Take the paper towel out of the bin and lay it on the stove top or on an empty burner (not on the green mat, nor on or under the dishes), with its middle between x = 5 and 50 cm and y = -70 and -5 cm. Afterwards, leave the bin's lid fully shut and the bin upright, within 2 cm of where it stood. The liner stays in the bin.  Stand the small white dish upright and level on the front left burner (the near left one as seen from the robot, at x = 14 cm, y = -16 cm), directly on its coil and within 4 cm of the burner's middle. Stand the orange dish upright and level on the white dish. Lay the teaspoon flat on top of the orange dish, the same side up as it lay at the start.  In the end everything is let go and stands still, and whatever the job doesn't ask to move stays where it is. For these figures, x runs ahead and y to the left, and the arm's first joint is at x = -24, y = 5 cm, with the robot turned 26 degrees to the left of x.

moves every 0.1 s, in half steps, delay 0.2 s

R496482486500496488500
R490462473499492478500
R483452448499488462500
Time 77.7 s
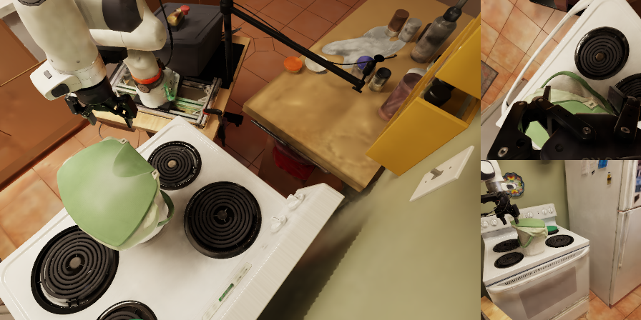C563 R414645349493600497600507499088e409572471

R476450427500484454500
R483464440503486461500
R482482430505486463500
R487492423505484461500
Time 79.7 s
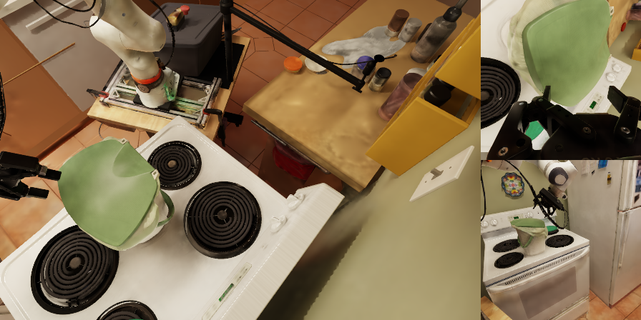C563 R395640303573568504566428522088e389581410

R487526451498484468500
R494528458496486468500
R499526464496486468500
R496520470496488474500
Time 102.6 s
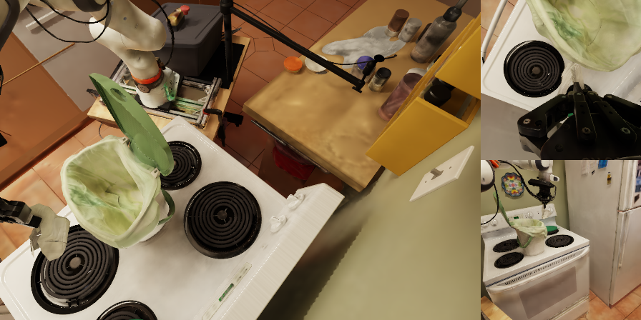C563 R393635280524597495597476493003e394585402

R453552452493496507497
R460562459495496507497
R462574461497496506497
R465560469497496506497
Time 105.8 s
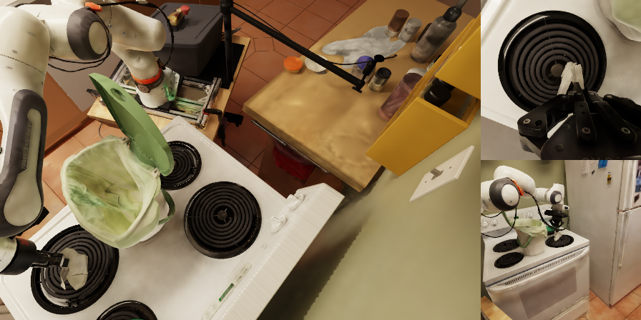C563 R384685267518598501598482498003e391602385

R499496504
hold
hold
hold
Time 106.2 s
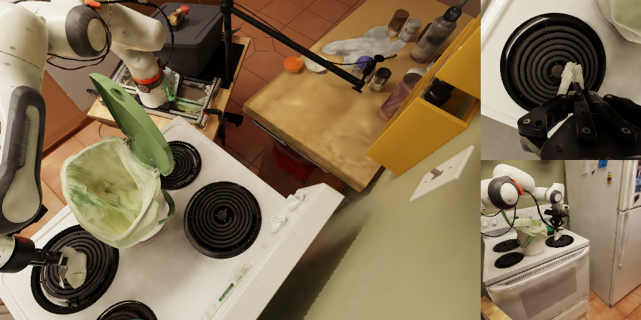C563 R383683268518598500598482498003e391601386

hold
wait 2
R500500498500500500540
R500500498500500500540
R500500498500500500540
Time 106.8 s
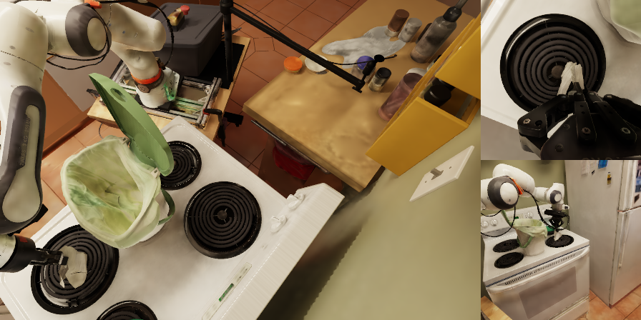C563 R383684268518598500598482498005e391601386

R500500498500500500536
R500500498500500500528
R500500498500500500519
R500500498500500500511
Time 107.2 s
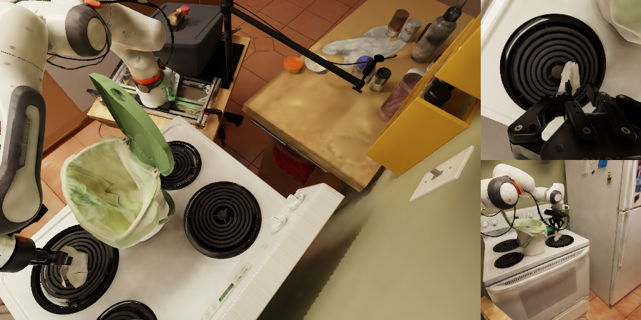C563 R383684268518598500598482498040e391601386

hold
hold
hold
hold
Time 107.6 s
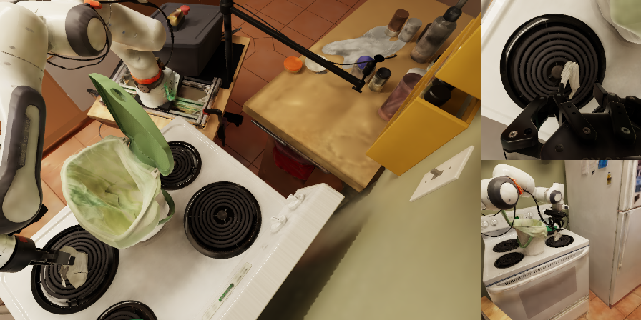C563 R383684268518598500598482498051e391601386

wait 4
R500468500496494501500
R498434502492490499500
R497392506490484499500
R498358516488480500500
R504342530488476500500
R511338539490474499500
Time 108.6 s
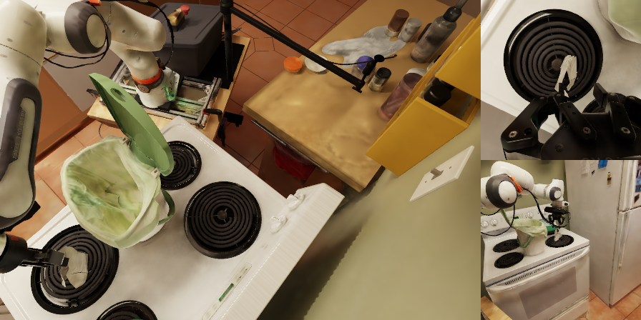C563 R383675267518598496598482504051e391599388

R524348553492474499506
R535356562494474499506
R549372576498474498507
R560380584500472498500
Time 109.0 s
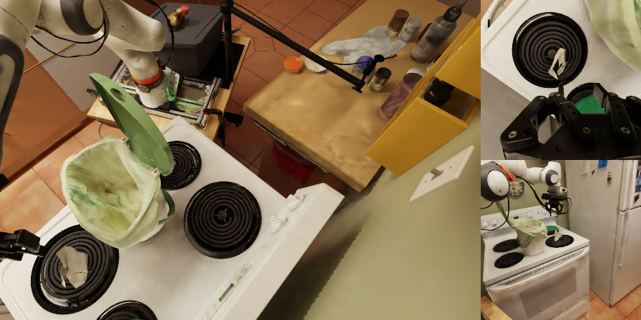C563 R385648271518598491597483519057e392591396

R570392595504472499507
R577400602504474499505
R579406606504474499509
R580410610504474501505
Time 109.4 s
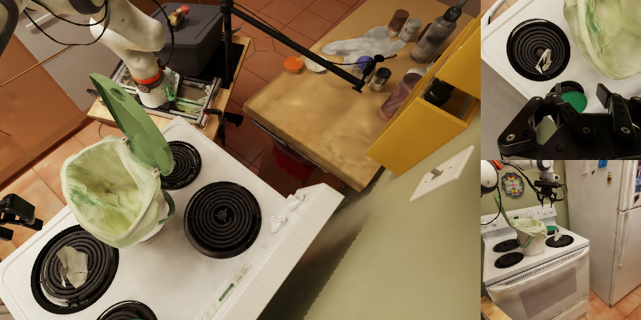C563 R394629281520598492593483532064e394584404

R580410612506474501509
R580410612506474501500
R578410608504474501509
R577410604504474499505
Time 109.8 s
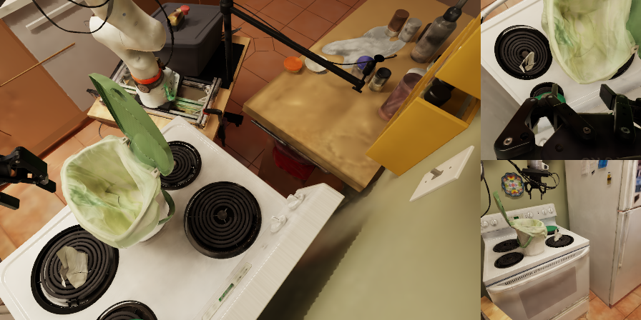C563 R406614294521598496588483543073e398578412

R577408602504474499509
R579406600504474499506
R585410599504474499509
R589414599504474497505
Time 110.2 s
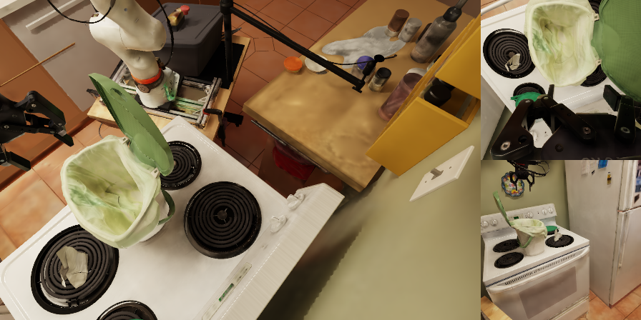C563 R417600309520598500583484554082e401575420

R586442593504476497505
R581468586504478497500
R576490582503480495500
R553504563505484495500
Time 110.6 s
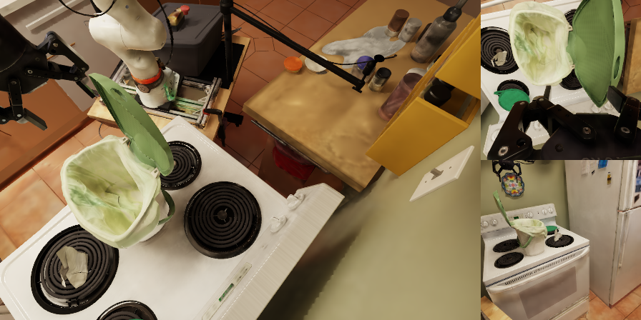C563 R430589321518598502576485563088e403573425

R547530564505486495500
R543546561505488495500
R545554558503490495500
R541550551501492496500
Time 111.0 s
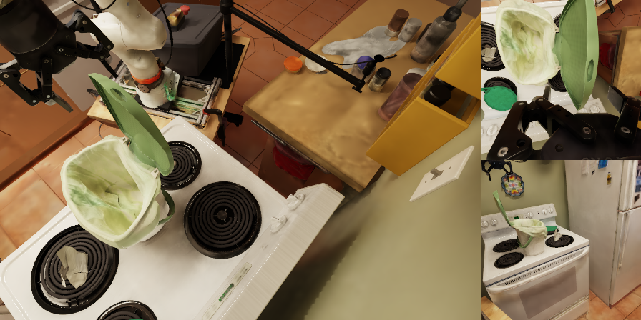C563 R437590329518598505571483569088e405571431

R530548540501494496500
R518546530499496494500
R511544521499498494500
R510540515499500494500
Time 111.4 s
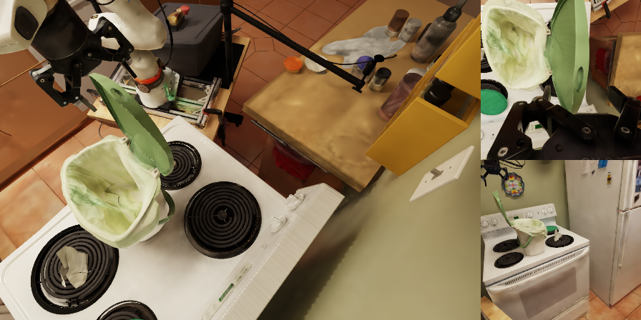C563 R441595333517598507569483571088e406570436

R508534515499500494500
R508528513499500494500
R508524513499500492500
R508524513499500492500
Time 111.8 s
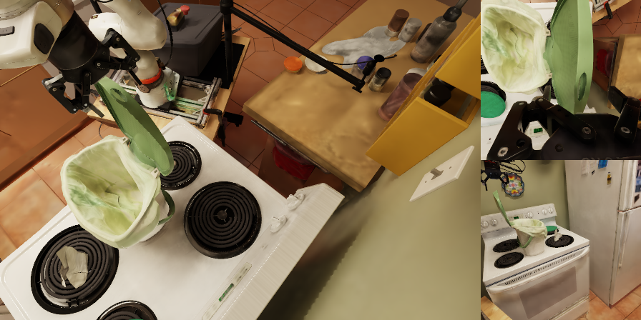C563 R441601334517598507568483571088e406570440

R508520513499500492500
R508516513499500492500
R508510511499500492500
R506506511499500494500
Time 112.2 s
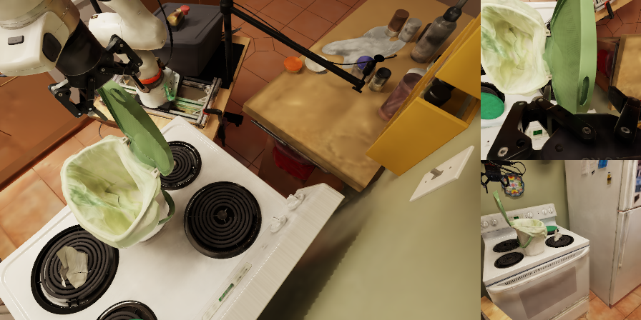C563 R441604334517598507568483571088e406570441

R505502509499500494500
R505502509499500494500
R505502509499500494500
R505502509499500494500
R505502507
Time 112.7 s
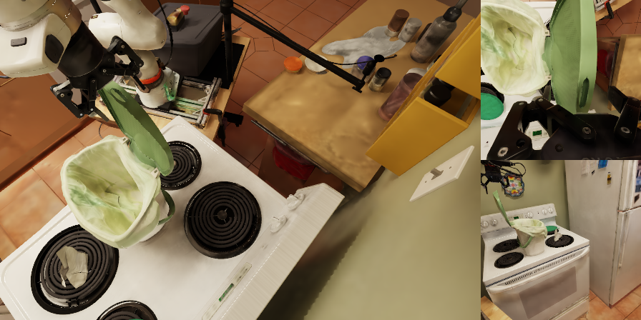C563 R442604334518598507568483571088e406570442

R503502504
hold
hold
hold
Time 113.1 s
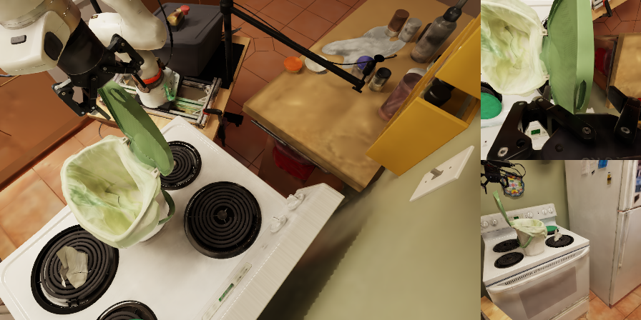C563 R442604336520598506568482571088e406569443

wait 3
R479502479499500504500
R456506458497498508500
R454506458497498510500
R444510443502500502500
R440510432505502491500
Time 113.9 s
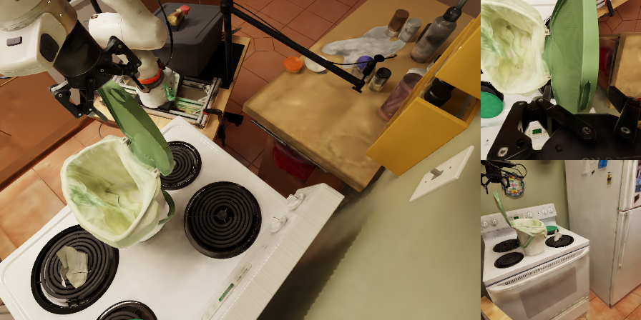C563 R439605333519598505568483572088e405569442

R440508430506502487500
R441512423511502474500
R445516421515504466500
R457510439514502472500
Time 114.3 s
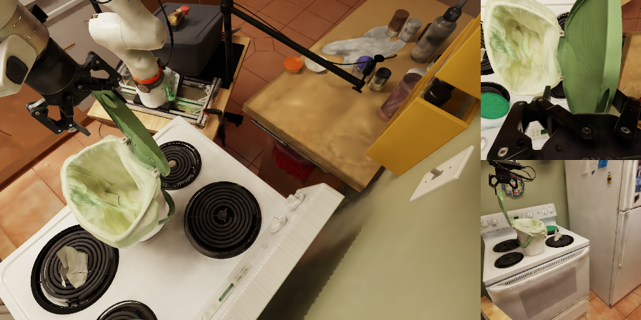C563 R432607327523597506568479571088e404570437

R455518440516502468500
R457522439517504465500
R467514454514502472500
R461522449516504470500
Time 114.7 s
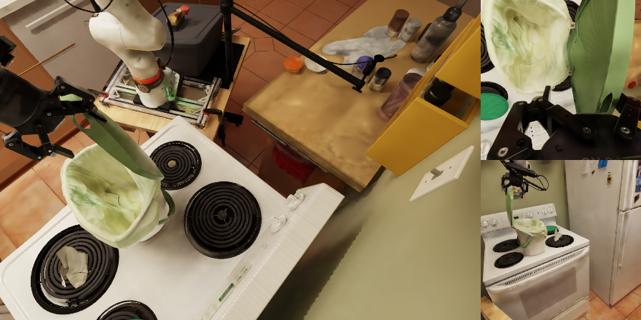C563 R425611317540591510565464567088e400572427

R458526447517504465500
R466518458514502472500
R457528455516504470500
R455536452517506465500
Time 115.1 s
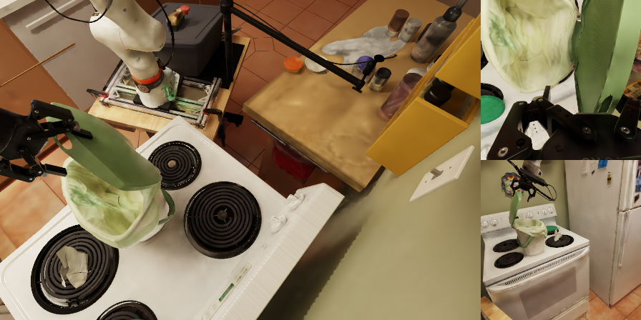C563 R419616309556581514560448561088e396577416

R466526462514504472500
R460538461516506470500
R460544461518506467500
R470532472515504474500
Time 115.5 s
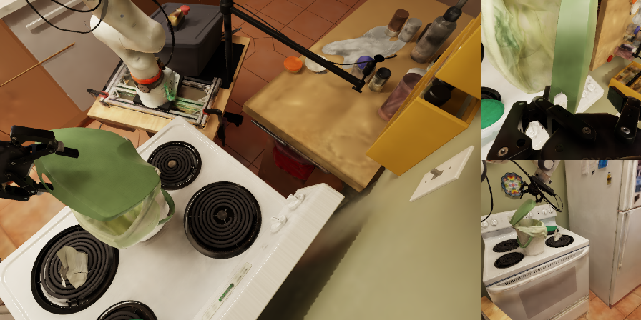C563 R413623303569571516554436555088e390581408

R468544470516506470500
R468552470520508467500
R475538479516506473500
R473548482518508469500
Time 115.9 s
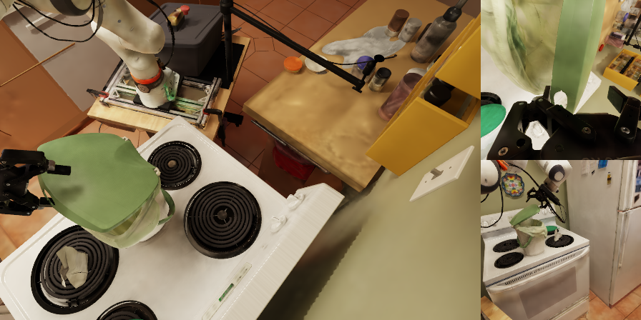C563 R410630298579559516546425547088e386587402

R473556484520510467500
R481540491516506473500
R483548496517506475500
R490548501515506478500
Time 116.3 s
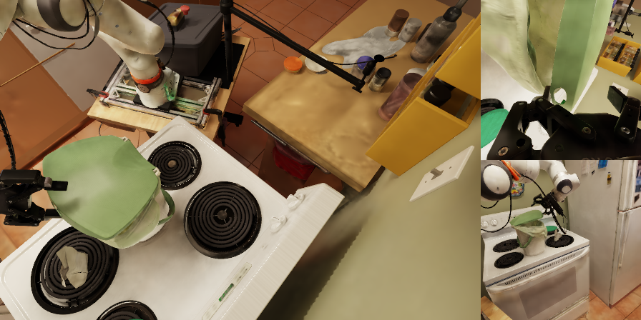C563 R406640294588546514538416538088e381592397

R497534505512504482500
R499532506508502487500
R501530508505500491500
R501528508503500492500
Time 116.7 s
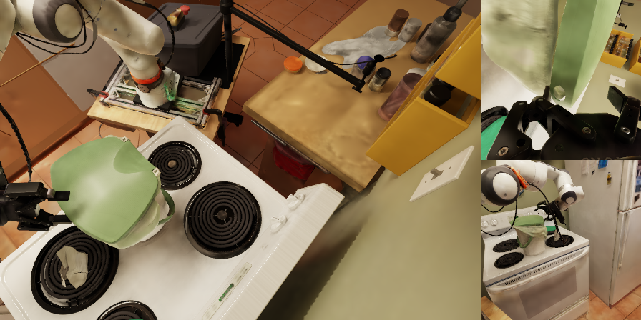C563 R405647294592538514532411532088e379596394

R501520506501500494500
R501518506
R501514506
R503514506
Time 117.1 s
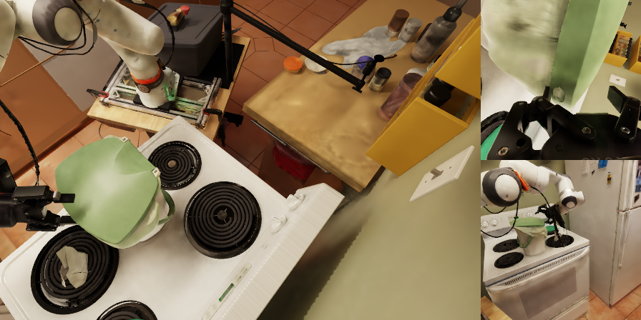C563 R405652294592536514531410531088e378597393

R503516506
R503516506
R503516506
R503512504
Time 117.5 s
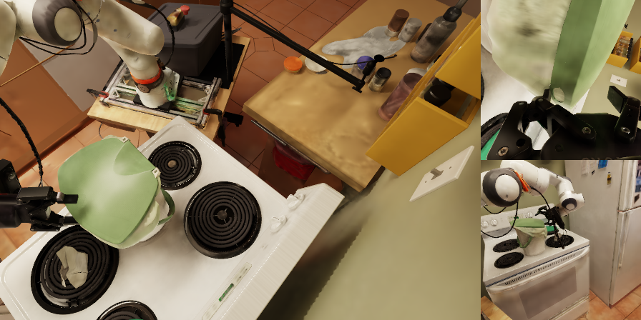C563 R405655295592536514530410531088e378597393

R501506504
R501502504
hold
hold
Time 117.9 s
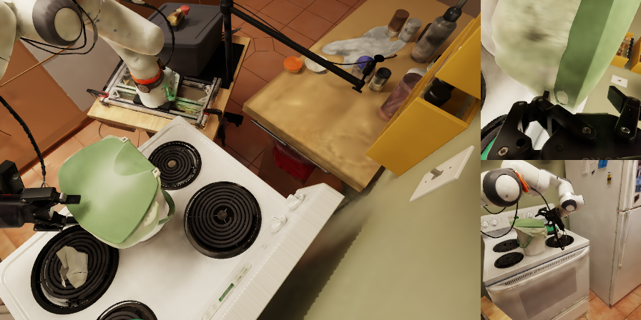C563 R405656295592536514530410531088e378597393

R482494499
R463486497
R457468496
R459450496
R473426496
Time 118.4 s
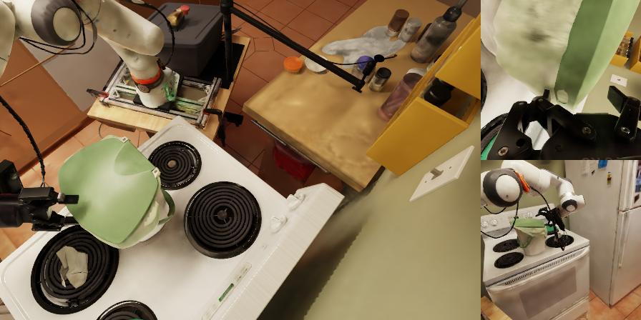C563 R403655295593535513530410531088e377597393

R485408496
R507392505505496505500
R523382517505494509500
R546404538506492515500
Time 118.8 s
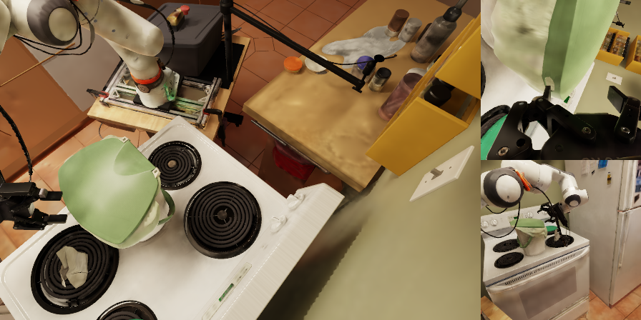C563 R399647294593536512530411533088e376596394

R564430554505488522500
R574462566506486527500
R559486558507488523500
R559498560508490525500
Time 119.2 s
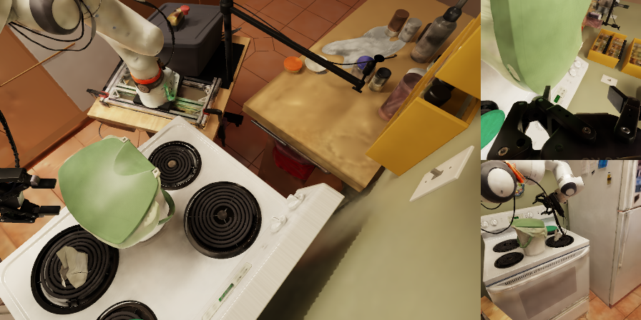C563 R407632297589542516534413536088e380591398

R559504560506492527500
R568506567506492529500
R554504557504494526500
R557500561504494526494
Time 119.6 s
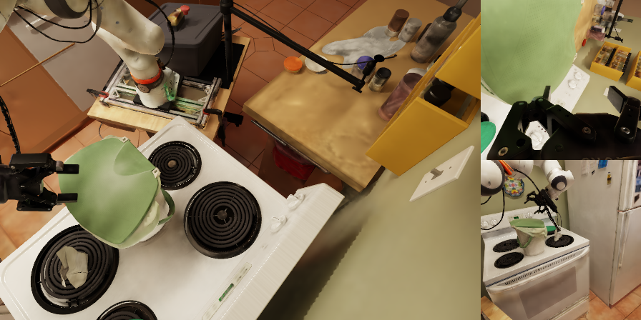C563 R416631303584549522539416538088e385586403

R557500563502492528494
R564502568502492530494
R550502556502494526500
R554502557500494528500
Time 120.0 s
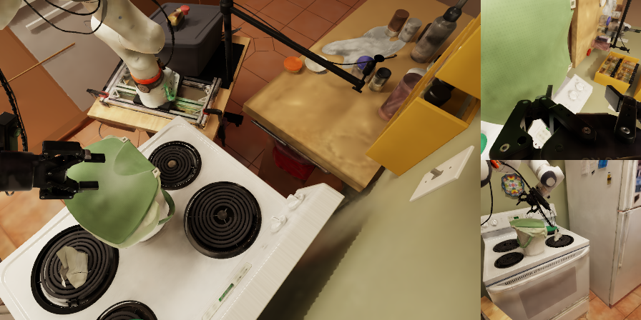C563 R427631311577558527545421541082e392580410

R555502559500494528500
R561502564500492530500
R548502554500494526500
R550500554498494529500
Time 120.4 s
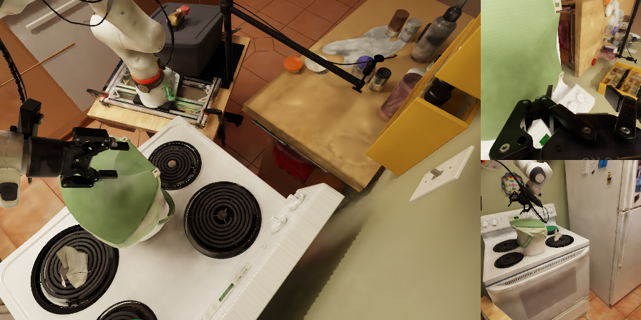C563 R437630318569566530550426545082e396577416

R550500556498494529500
R557502561496492531500
R543502550498496527500
R547500550496494527494
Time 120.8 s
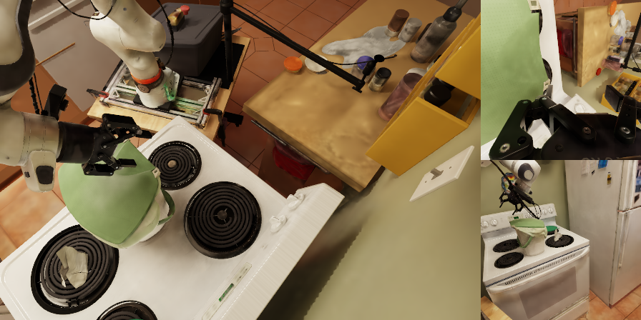C563 R446630324561572533554432549082e400574421

R548500552496494529494
R556500557494492531500
R545500544495496525500
R547498546493496525500
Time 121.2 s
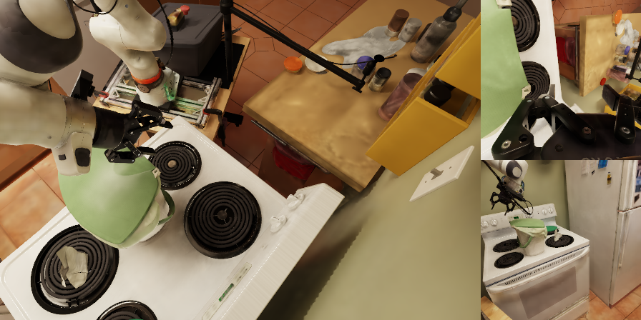C563 R456630333550579535558439554075e404572427

R547498548494494527500
R554500553492492529500
R542500543493496525500
R545498544491496525500
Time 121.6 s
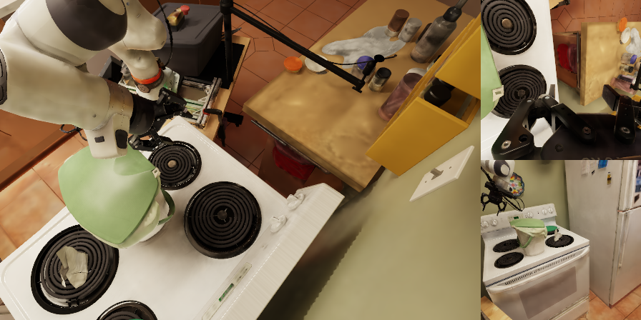C563 R466630340541584535560446559075e407571431

R545498544492496527500
R551498549490494528500
R540498539491496523500
R542496543489494524493
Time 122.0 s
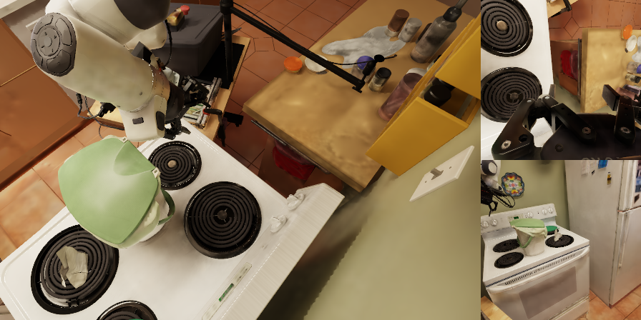C563 R476630347530589535562454564075e409571434

R543496545489494524493
R549496550487494526494
R540494539489496522500
R540494541487496520500
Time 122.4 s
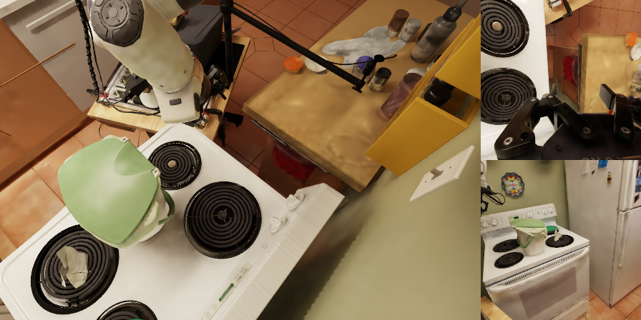C563 R484630355520592533561462569068e411571437

R542492543485494520500
R549492548485494522500
R538492537486496518500
R540492539484496516492
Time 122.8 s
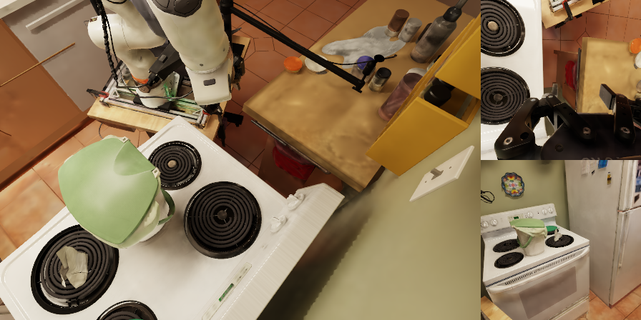C563 R491630362512595530560469574068e413571439

R542490541484494516492
R547492550482494519494
R538490539486496516500
R540490541484496514495
